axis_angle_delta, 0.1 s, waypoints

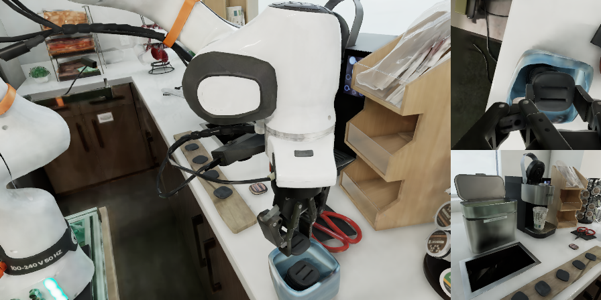R 419 -286 113, 2 -1 -100, 97 23 1, 43. Camera 206 -551 478, 32 81 -49, 91 -42 -9

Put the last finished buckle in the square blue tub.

position: 0.7 -1.7 -1.3; rotation: 0.39 0.68 0.62 2.1; gripper: 0.3
